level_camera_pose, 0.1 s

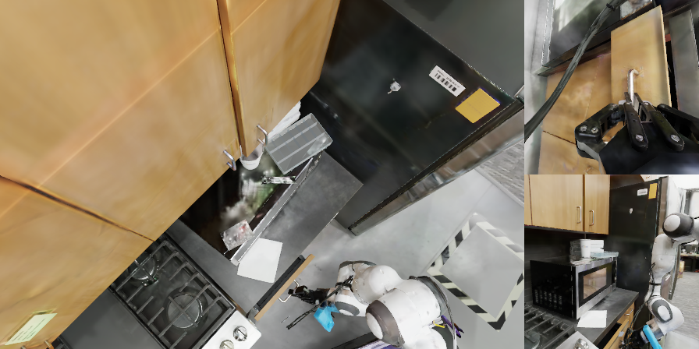R 115 1685 -20, -84 52 12, -43 -80 43, 11. Camera 1589, 0 96 28, 100 0 0
R529921245416552512457420543011

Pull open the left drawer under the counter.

R538921236423563505447432550000
